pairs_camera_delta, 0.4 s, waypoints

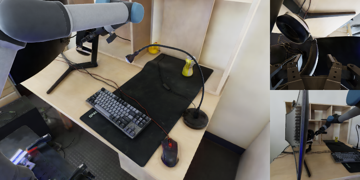R -283 -300 938, -85 29 45, -22 59 -78, 50. Camera 639, -3 -75 -66

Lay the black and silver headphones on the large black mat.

position x=-44 y=+13 z=+23 rotation rx=+0.3 ry=+0.2 rz=-0.2 grip=+1
